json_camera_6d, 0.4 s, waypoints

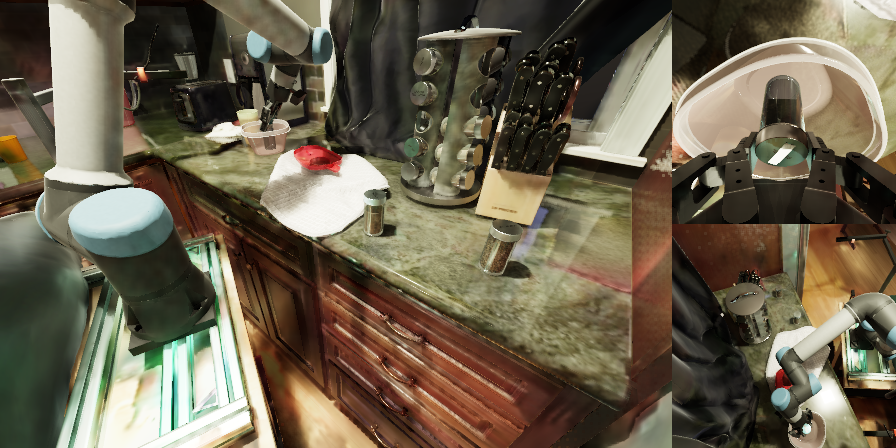R -247 -349 962, -47 67 58, -17 58 -80, 41. Camera 349, -4 -82 -57
{"arm": {"position": [-0.247, -0.349, 0.962], "rotation": [0.869, 0.471, 0.155, -0.170, 0.576, -0.800], "gripper": 0.041}}

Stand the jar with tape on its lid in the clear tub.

{"arm": {"position": [-0.246, -0.345, 0.965], "rotation": [0.869, 0.470, 0.154, -0.170, 0.576, -0.800], "gripper": 0.001}}
